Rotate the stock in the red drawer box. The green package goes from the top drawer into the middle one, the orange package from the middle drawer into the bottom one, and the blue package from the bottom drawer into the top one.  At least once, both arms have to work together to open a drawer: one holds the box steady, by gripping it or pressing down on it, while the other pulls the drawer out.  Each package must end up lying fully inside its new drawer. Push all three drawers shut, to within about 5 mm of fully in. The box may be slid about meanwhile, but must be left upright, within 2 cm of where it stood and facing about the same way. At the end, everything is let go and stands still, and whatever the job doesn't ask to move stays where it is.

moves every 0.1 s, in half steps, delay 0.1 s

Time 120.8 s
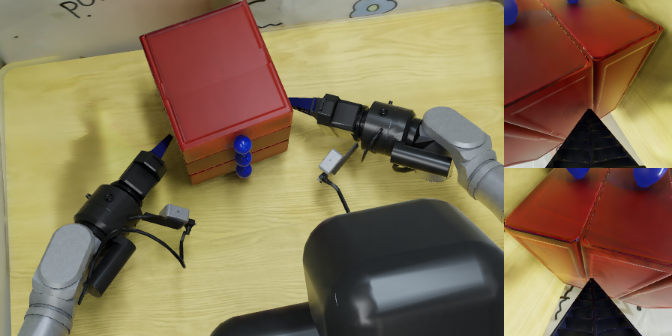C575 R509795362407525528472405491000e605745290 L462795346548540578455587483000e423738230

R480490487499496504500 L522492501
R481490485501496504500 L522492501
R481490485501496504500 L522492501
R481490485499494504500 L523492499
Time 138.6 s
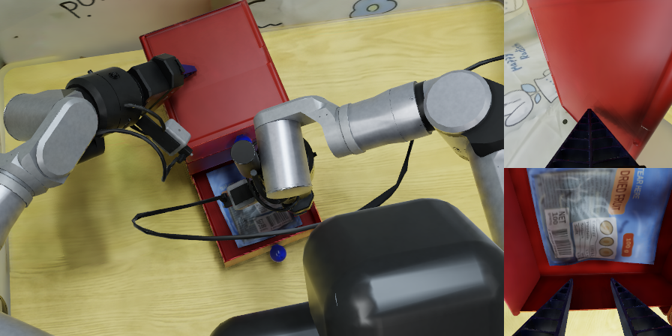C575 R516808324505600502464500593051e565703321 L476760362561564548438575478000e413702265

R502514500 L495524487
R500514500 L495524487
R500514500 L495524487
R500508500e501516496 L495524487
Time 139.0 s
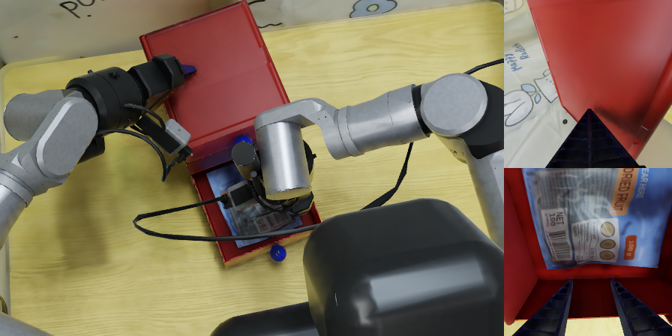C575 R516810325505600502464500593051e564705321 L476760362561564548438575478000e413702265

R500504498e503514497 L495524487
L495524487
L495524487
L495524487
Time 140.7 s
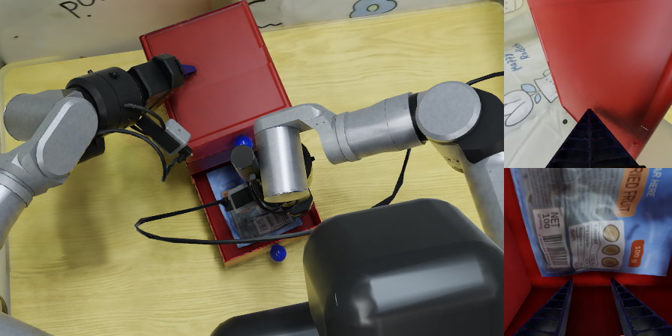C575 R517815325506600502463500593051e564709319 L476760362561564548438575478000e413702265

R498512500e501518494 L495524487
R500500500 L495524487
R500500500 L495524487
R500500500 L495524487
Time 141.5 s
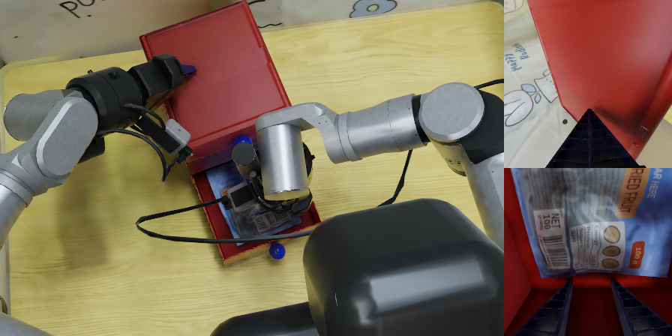C575 R516815326503600502463499593051e565710319 L476760362561564548438575478000e413702265

R476500488495500511500 L495524487
R478500489496500507500 L495524487
R481500492497500505500 L495524487
R483500492499500506500 L495524487
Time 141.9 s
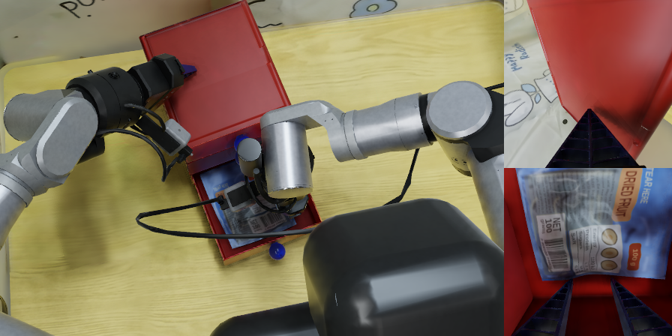C575 R512815324497600499463499593051e567710320 L476760362561564548438575478000e413702265

R483500492499500506500 L495524487
R487500493497500505500 L495524487
R487500495 L495524487
R489502495499500504500 L495524487
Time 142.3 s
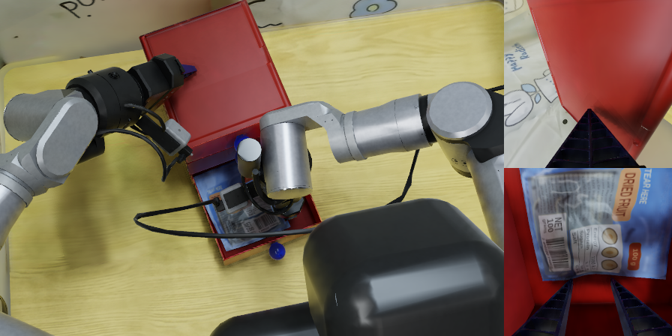C575 R510815323493600498463499593051e567711319 L476760362561564548438575478000e413702265

R493502496499488506500 L495524487
R496500499497476505500 L495524487
R498500502497472505500 L495524487
R496500499497474505500 L495524487
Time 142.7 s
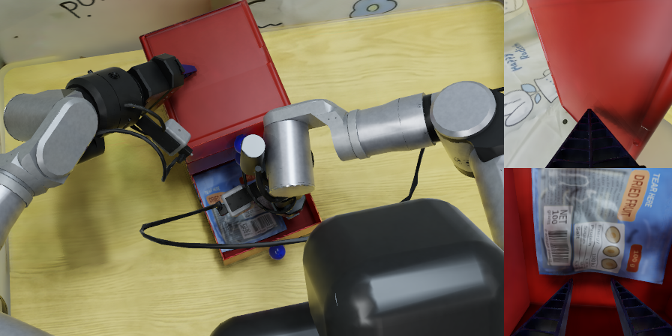C575 R509815323491600496455499589051e568711320 L476760362561564548438575478000e413702265

R494500499497484503500 L495524487
R493500496 L495524487
R491500496e503510497 L495524487
R491500494e503510497 L495524487
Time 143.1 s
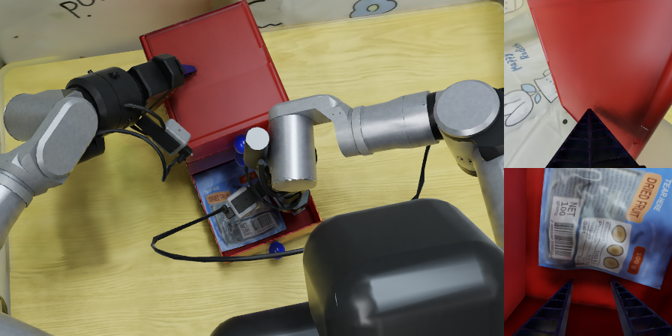C575 R509815324491599494444500583051e569711320 L476760362561564548438575478000e413702265

R491500494 L495524487
R493500494 L495524487
R493500494 L495524487
R491500494 L495524487
R488494491506502510500 L495524487
R482488488510502519500 L495524487
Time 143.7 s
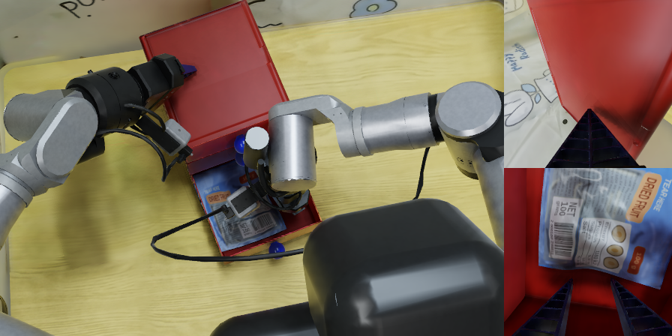C575 R509815324490599495445498584051e571712320 L476760362561564548438575478000e413702265

R483486484512500521500 L495524487
R483488486512500521500 L495524487
R483488484510500521500 L495524487
R485488484509500523500 L495524487
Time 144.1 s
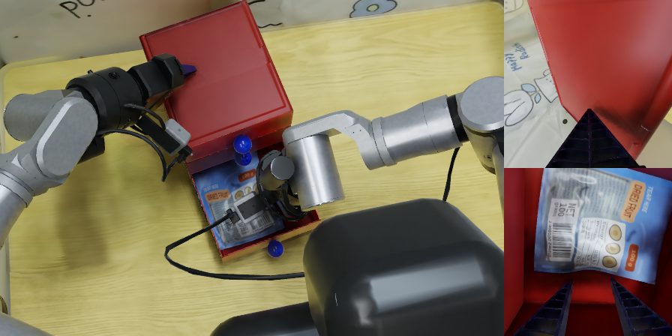C575 R508813324478597506449483584051e578711321 L476760362561564548438576478000e413702265

R483490484505506526500 L495524487
R482492482498512526500 L497524487
R479490483496514526500 L497524487
R479488483496514526500 L495524487
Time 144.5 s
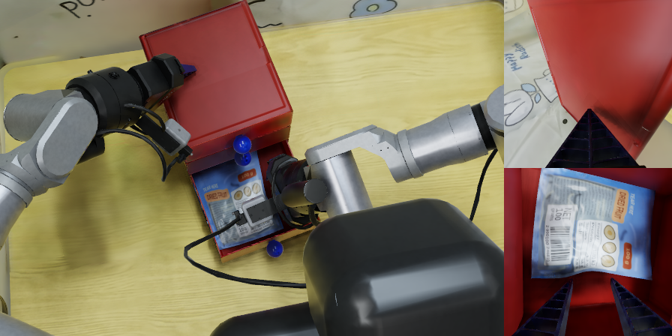C575 R507812323464593512459473587051e587714319 L476760362561564548438576478000e413702265

R477486483493512529500 L495524487
R477486483491512533500 L497524487
R479484485489512532500 L497524487
R481486485489512532500 L497524485
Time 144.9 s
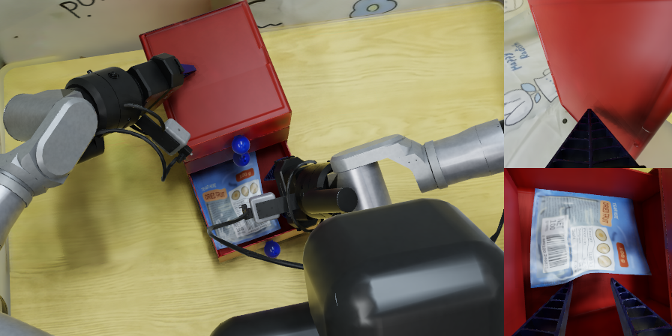C575 R505810323448585514474469592051e597719316 L475760362560564548438576478000e413702265

R479484485489510532500e549532464 L497524485
R481484483489506530500e545528465 L497524485
R482482488489504530500 L497524485
R484484488489504530500 L497524485
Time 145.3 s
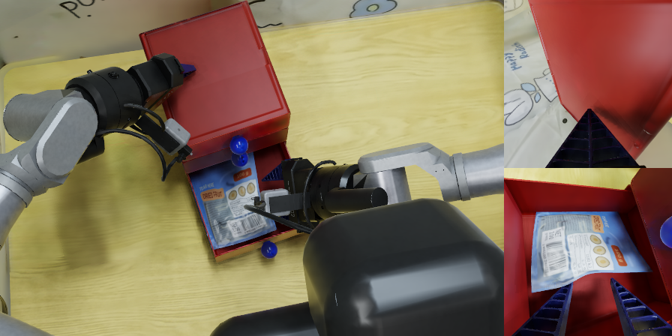C575 R503808321433573513487472595052e607724309 L475760363560564548438576478000e413702265

R493486494500500518500 L497524485
R500488498512496509500 L497524485
R497490497522486503500 L497524485
R493494494525480497500 L497524485
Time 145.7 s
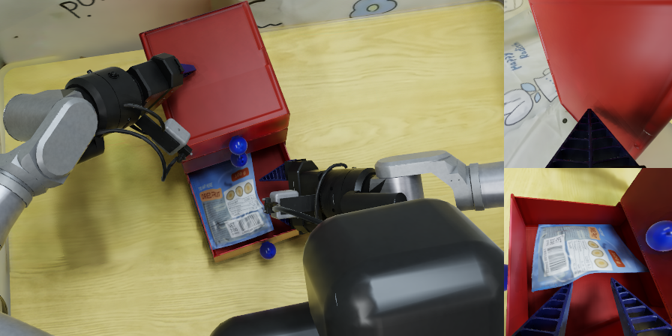C575 R502805321425564514488466593052e612726305 L475760363560564548438576478000e413702265

R487496493521476497500 L497524485
R483496492513474495500 L497524485
R485498495512474494500 L497524485
R485498495513472495500 L497524485
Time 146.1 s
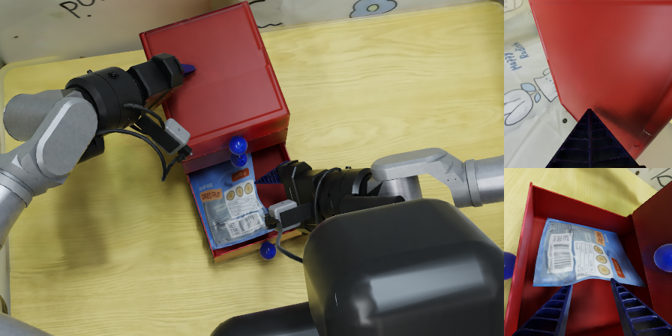C575 R500804320425565510472455585052e610723308 L475760363560564548438576478000e413702265

R485502493510472494500 L497524485
R485500495508472494500 L497524485
R485500495508472494500 L497524485
R485502495508470494500 L497524485
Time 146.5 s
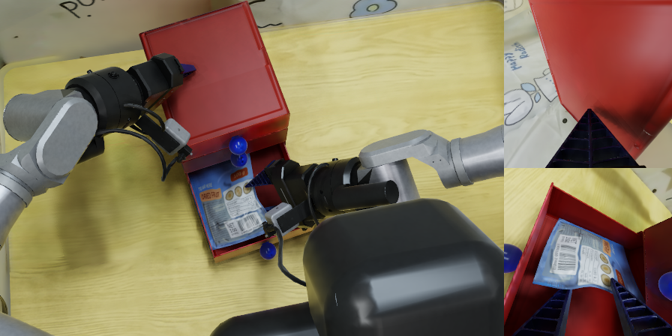C575 R498804319427568500454451574052e603716315 L475760363560564548438576478000e413702265

R495502487515470499478 L497524485
R506502481521470507478 L497524485
R516502475517472514460 L497524485
R517498479514474518466 L497524485
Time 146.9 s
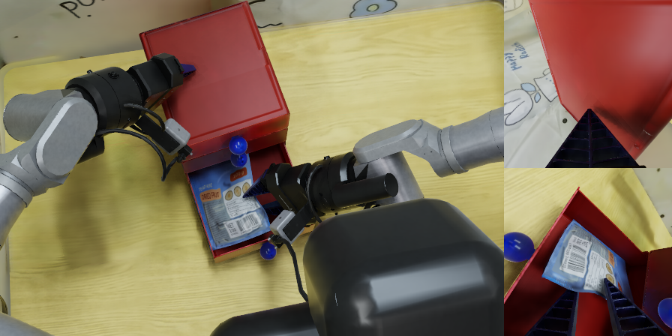C575 R497804316426567492441442556030e599711318 L475760363560564548438576478000e413702265

R515492489512482519476 L497524485
R513486495511488517479 L497524485
R513484499511488517482 L497524485
R511482498513488517484 L497524485
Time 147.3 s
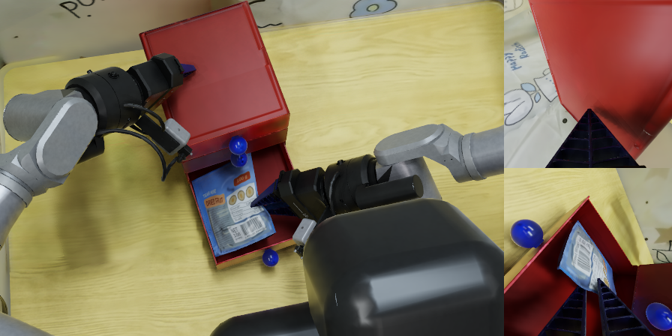C575 R499801313419557487443429541015e606715314 L475760363560564548438576478000e413702265

R520476494515486524487 L497524485
R527468488516486528489 L497524485
R522484495509494516492 L497524485
R504494499501498506493 L497524485
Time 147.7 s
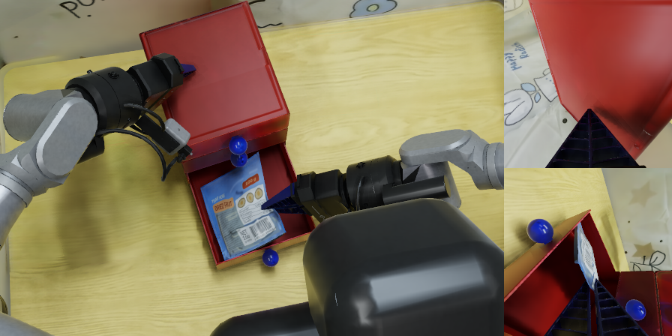C575 R503796312412545484452417528008e614718309 L475760363560564548438576478000e413702265

R496496499500500502493 L497524485
R498498500 L497524485
L497524485
L497524485
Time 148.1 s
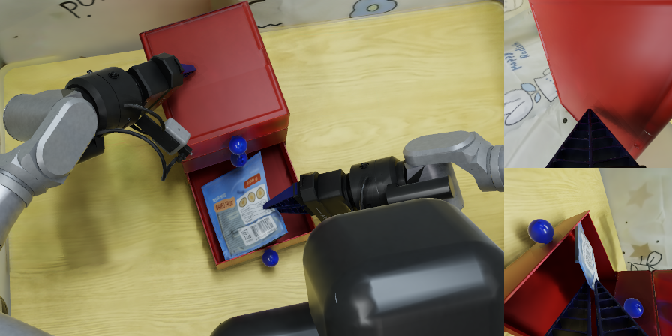C575 R503795312412544484453416528008e615719308 L475760363560564548438576478000e413702265

L497524485
L497524485
L497524485
R512472490493498515493 L497478487494506501500
R525446481487498530493 L498430491493510503500
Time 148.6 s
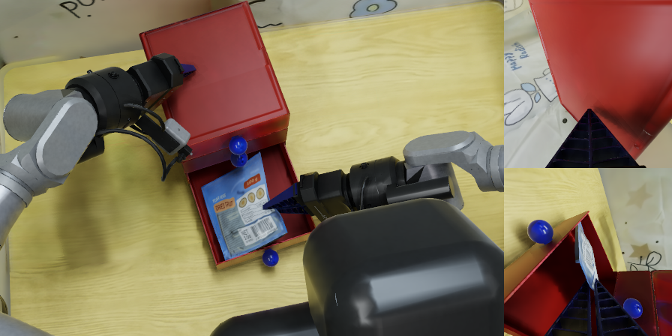C575 R503794311411542483455415528008e616719307 L475760362561564547438575477000e413701264

R533452479496494526493 L500434471500504500540
R533462479511490517493 L505460450506498493540
R530462478517488514493 L511494423502500492540
R543468491515490507493 L510494426504500493522
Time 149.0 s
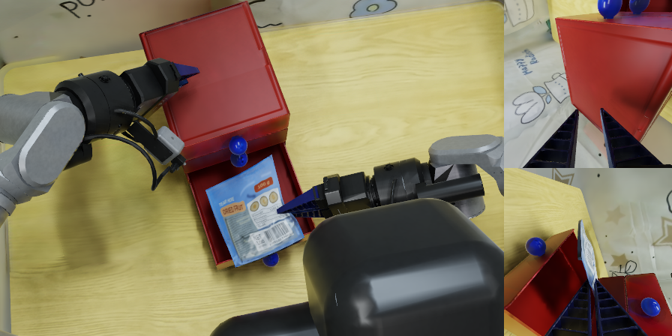C575 R509784307406527478468408524008e622718303 L476751354563564545439576478036e410695258

R557474509512490501493 L510496426504500493509
R565478519513492497493 L511500425504500493500
R542486512509494498493 L507498450
R544488514507494495493 L507500450501498494500
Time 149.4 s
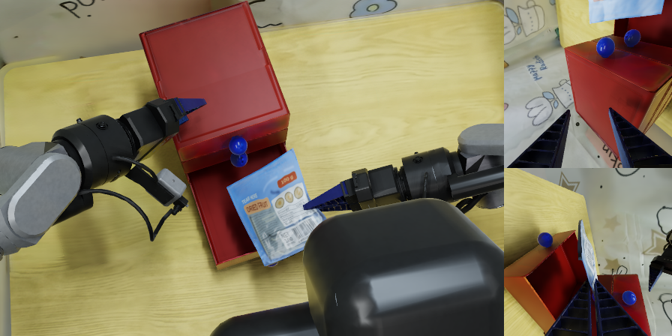C575 R520779309407528475468406514008e628711301 L477751340566559547443580480051e406691246

R555486519507494495493 L507496440504498493500
R569486530510494494493 L510502426504498493500
R545492518505496495493 L507500448
R546490523508496494493 L509508453499500494500
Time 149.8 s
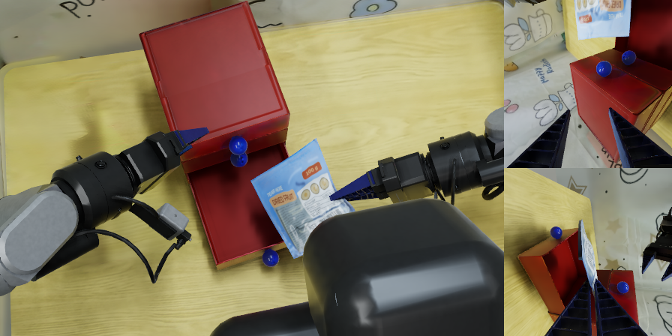C575 R531776312409532472465407507007e631704301 L479750329568555549447583481051e404687237

R557486521508494494493 L509512449502500492500
R569486532510494492493 L512520439502500490500
R547490521505496495493 L508514457501500494500
R541478519505498497493 L510534494497504493500
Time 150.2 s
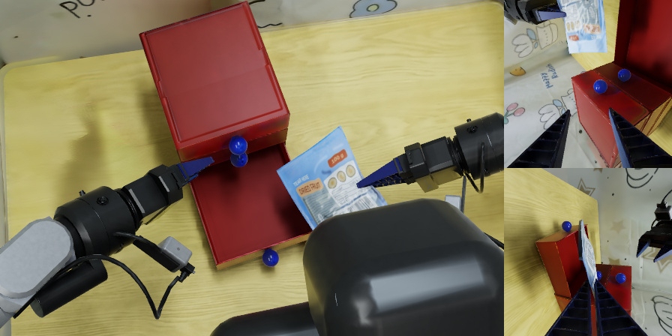C575 R542773317412537470461408501007e634698299 L481753318571550550451585483051e404688230

R543462518505496497493 L514554520498508491500
R550456525507496495493 L514566530496508491500
R531470517505498497493 L505542522497506495500
R517460514 L500516510
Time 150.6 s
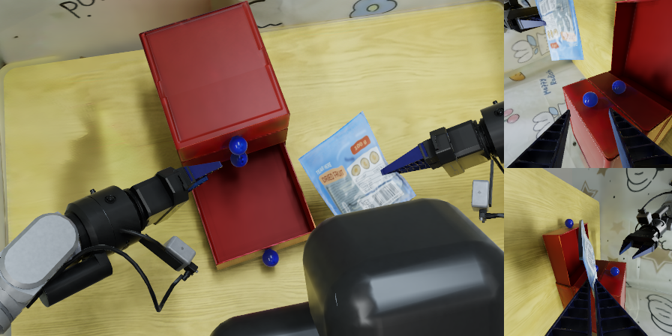C575 R550767320414540470459409496007e636691297 L484762321576547545455588484051e405700233

R512440509
R511430513
R506450508
R505458505
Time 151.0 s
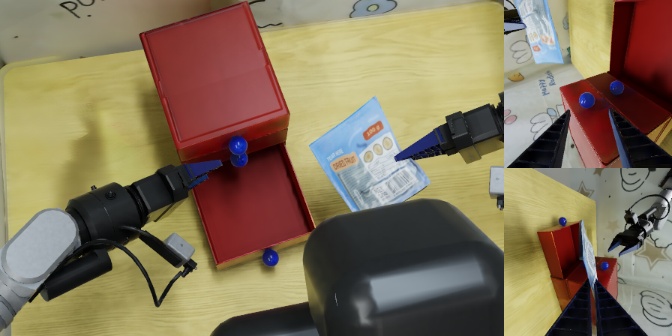C575 R553756323414541470458409496007e638685295 L484764321576547544455588484051e405702234

R507462504
R507464506
R505470505
R503476505
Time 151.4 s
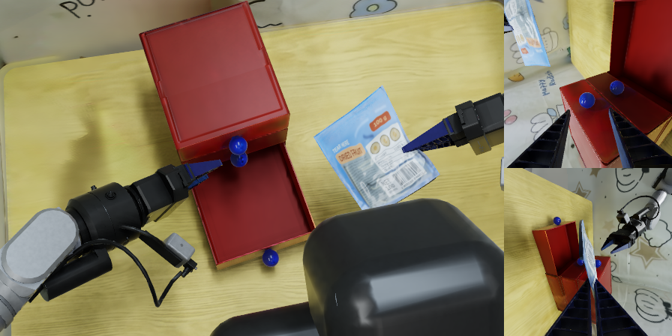C575 R554748324414541470458409496007e639681293 L484764321576547544455588484051e405702234

R503480503
R502484500
R502488502
R502488502
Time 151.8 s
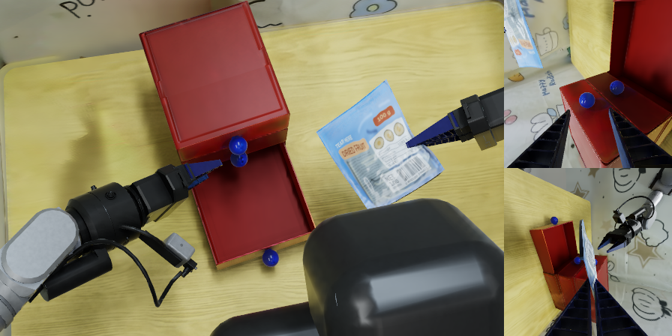C575 R555745324414541470458409496007e639680291 L484764321576547544455588484051e405702234

R502488502
R503488503
R502492500
R500496500
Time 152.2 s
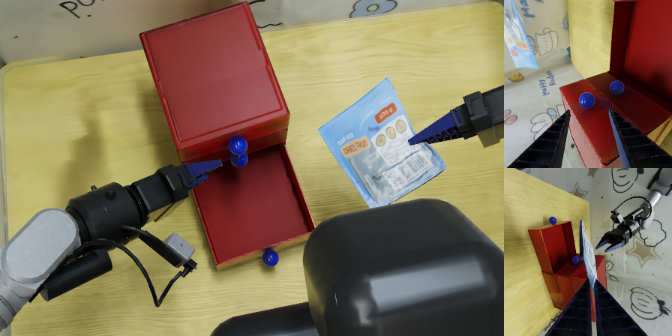C575 R555743324414541470458409496007e639679291 L484764321576547544455588484051e405702234

hold
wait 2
L514510522
L530520541500498498500
L538522550
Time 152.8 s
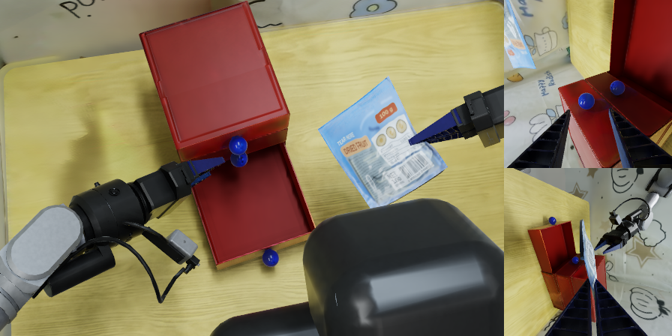C575 R555742324414541470458409496007e639679291 L486765324576547544455588484051e406704237

L537522545
L535522535
L535522526
L522514513
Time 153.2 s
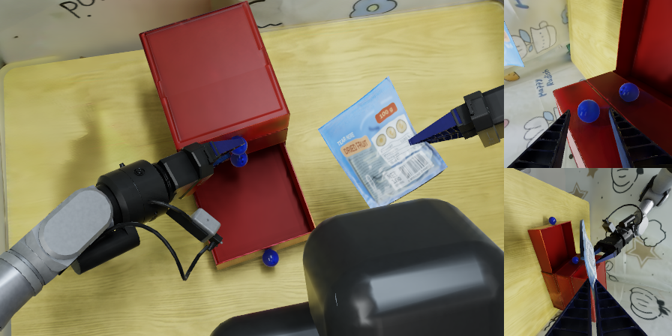C575 R555742324414541470458409496007e639678291 L493770332576546545456588484051e408710246

L505504505
L498500502500498500460
L498500500500500500460
L500500498500500500462
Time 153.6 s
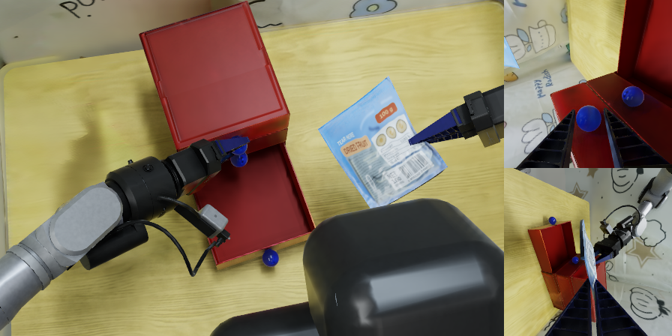C575 R555742324414541470458409496007e639678291 L495771334576546545456588484034e409711248

L498502498500500500472
L500502500500500500472
L500502500500500500472
L508500473
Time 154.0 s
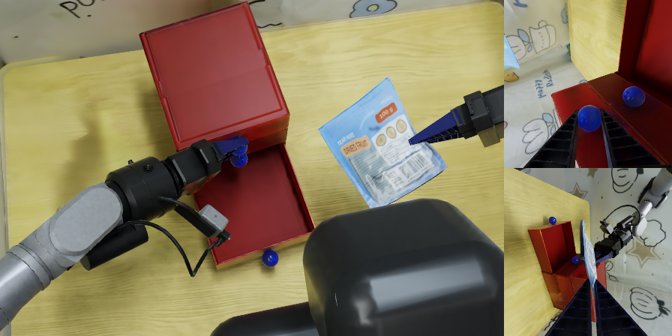C575 R555742324414541470458409496007e639678291 L495770334576546545456588485029e409711248

L518500447498502500490
L524502428496506499490
L527502426496508499490
L526500432497506497490
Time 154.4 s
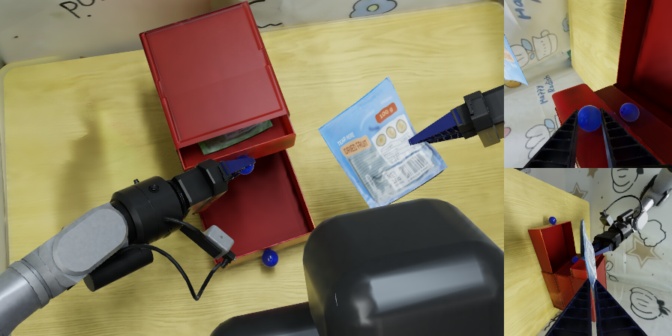C575 R555742324414541470458409496007e639678291 L498770324577546543456588484029e408709244

L526500430497506497490
L527502426496508499490
L526502430496508499490
L526500430496508499490
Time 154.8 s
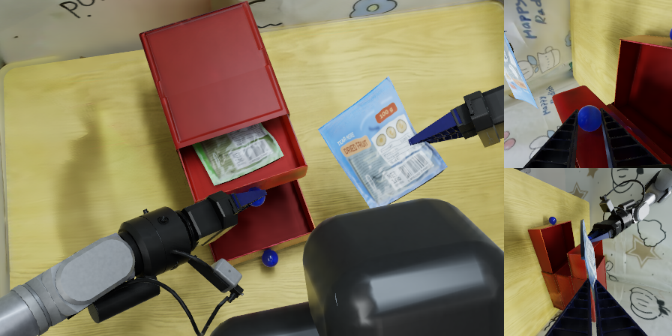C575 R555742324414541470458409496007e639678291 L503770311579546539456588485029e406706239

L527500426495508497490
L526500432495506497490
L520500447
L516502456
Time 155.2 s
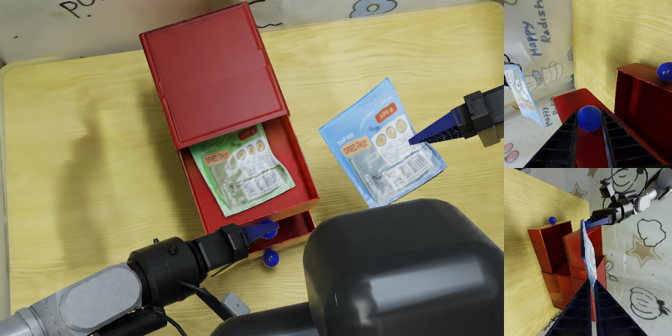C575 R555742324414541470458409496007e639678291 L508770298581546535456589485029e406704236

L510502474
L505500489
R472494508500506510494 L500500498500500500524
R442490514500510520494 L500500498500500500524
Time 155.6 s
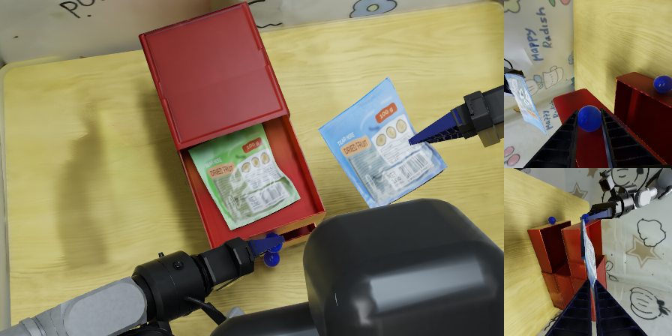C575 R554742325413540471459409496007e639679291 L509771294582546535456589484030e405704234

R445492508500508518494 L500500498500500500520
R445492508500508518494 L480484489
R436490512499512522494 L457468480
R443494506498508520494 L461470483500500498500
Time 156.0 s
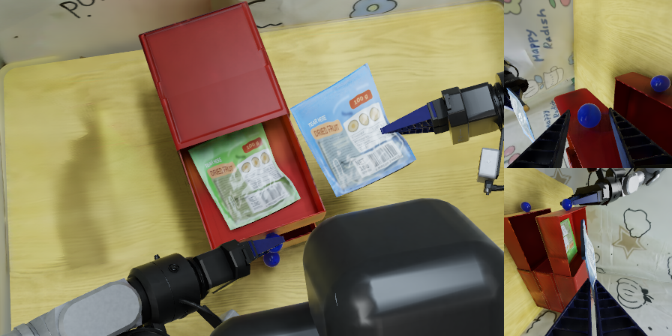C575 R543740328406527478473404498007e638683294 L507769292582546534456589484051e405703230

R454494506498508516494 L474456490504500491500
R451492509500510516494 L481438494506500483500
R447492507500508518494 L480428496506498481500
R464496504499504514494 L484450498505498487500
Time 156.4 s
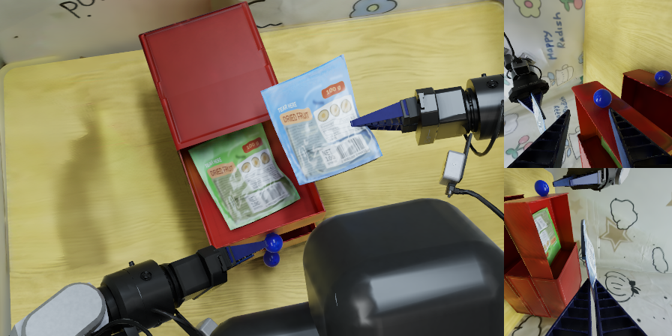C575 R532738330402515484485401499007e636689297 L501759289585539535463592487051e406700217

R461494508499506514494 L485458521505498485500
R452492512498510516494 L482454543506500481500
R443490508498510520494 L476450554511500480500e502532511
R464494504499506512494e494544501 L484468535507498487500
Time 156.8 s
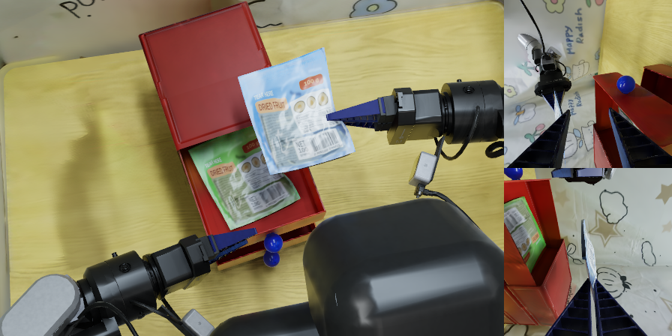C575 R523736332401504490496400499007e634695299 L498749294589526536475596491051e408702213

R488500499e501526494 L485480542504498491500
L485476556505500485500
L480472571508500483500
L487482550505500489500
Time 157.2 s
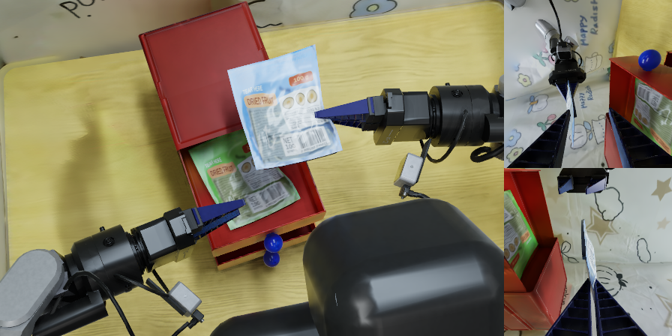C575 R520736333400501492499400499007e634700299 L495744302591518537483598494051e408708216

L489480551505500489500
L489474559505500485500
L485472568506498483500
L489482547505500489500
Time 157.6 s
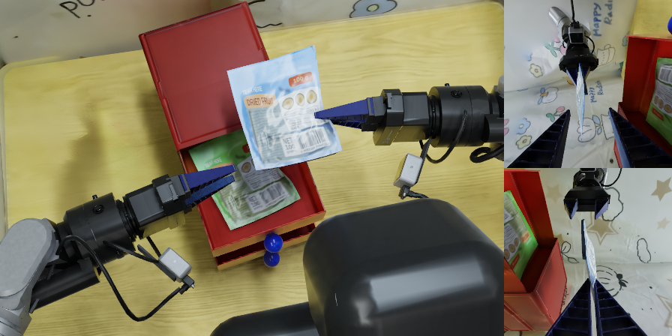C575 R520736333400501492499400500007e634700299 L492739315592506538494600498051e410717224

Re504512493 L511490535503500495500
Re504514493 L526492530501500496500
L529492527501500494500
L516496518
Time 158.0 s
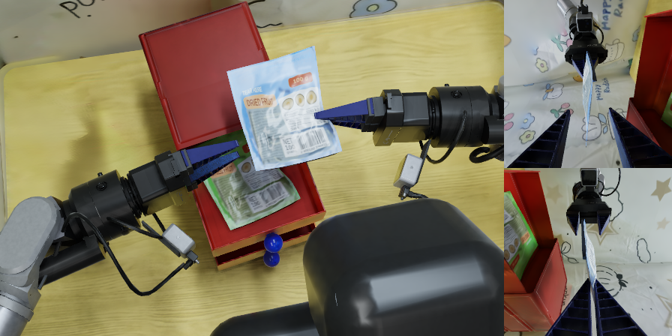C575 R520736333400500492500400500007e634702298 L495737322593501538499600500051e411722231

L516498512
L518498510
L519498506
L516498504
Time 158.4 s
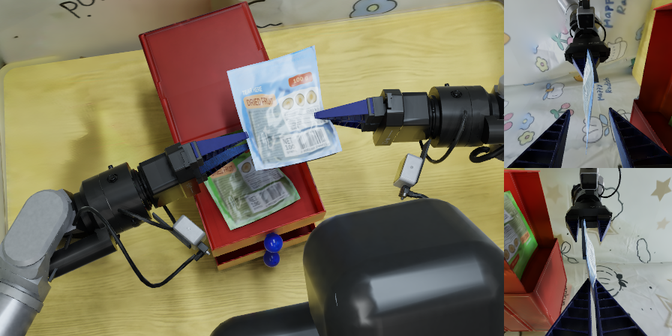C575 R520736333400500492500400500007e634702298 L498737325593500538500600500051e413724234

L513498505
L513496505
L513496505
L513498505
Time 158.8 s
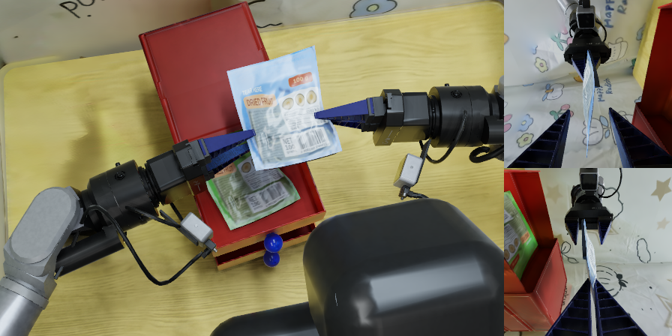C575 R520736333400500492500400500007e634702298 L500736326593500538500600500051e413725235

L510498502
L504498501
Re501510496
Re501510496 L502498500500500500460
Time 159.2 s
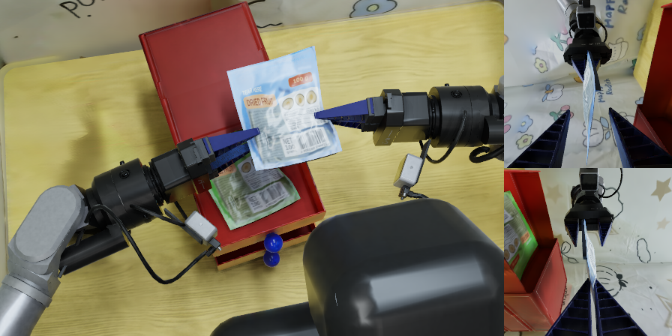C575 R520736333400501491499400500007e634702298 L501736326593500538500600500051e413725236

L502498500500500500460
L502498500500500500462
L500498500500500500481
R500500500500500500495 L500498500500500500494
